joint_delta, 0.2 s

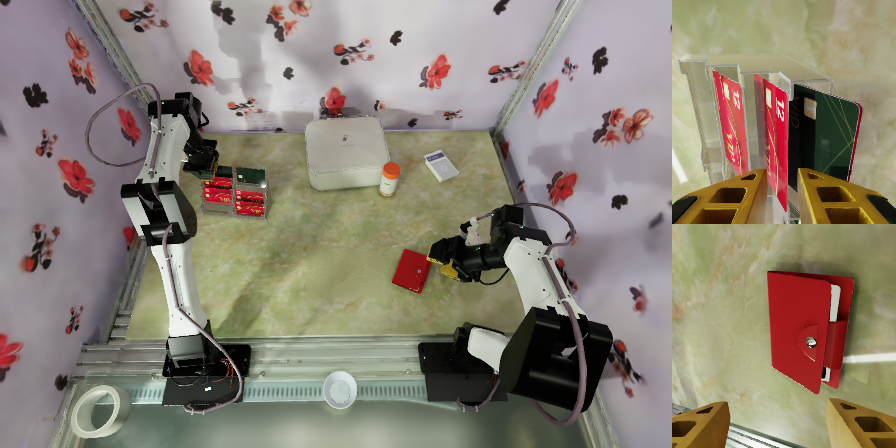R joints -16 68 42 -58 -37 10, 207 -258 103, 23 56 -79, -33 -72 -61, 49. L joints 4 137 136 -82 1 -77, 485 346 120, 12 0 -99, 98 -13 12, 15. Camera -113 -2 851, 50 -1 -86, -1 -100 0

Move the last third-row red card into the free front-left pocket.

R500500500500500500501 L502506501503516510501
